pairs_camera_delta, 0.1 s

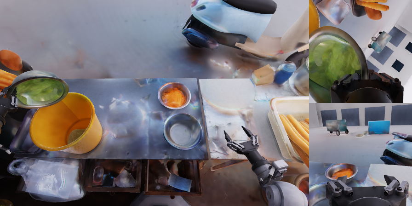R 366 120 726, -22 -66 72, 97 -21 10, 90. L -585 -65 646, -23 -69 69, -69 -38 -62, 15. Camera 974, -3 -50 -86

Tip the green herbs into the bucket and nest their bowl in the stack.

L: position x=+19 y=+27 z=-8 rotation rx=+7.9 ry=-5.0 rz=+2.6 grip=-15
